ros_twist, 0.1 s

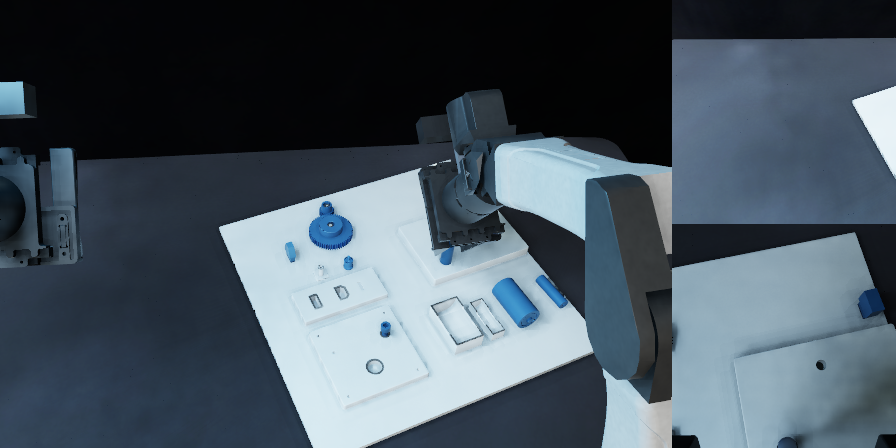R 448 -211 58, 55 5 -83, 9 -100 0, 33. L 338 243 220, 72 -3 -69, -3 -100 0, 74. Camera -119 3 709, 69 -8 -72, -10 -99 1

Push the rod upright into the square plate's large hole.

right_twist: {linear: {x: 0.004, y: 0.001, z: -0.006}, angular: {x: 0.00, y: 0.00, z: 0.00}}
right_gripper: {position: 0.033}
left_twist: {linear: {x: 0.000, y: 0.000, z: 0.000}, angular: {x: 0.00, y: 0.00, z: 0.00}}
left_gripper: {position: 0.074}
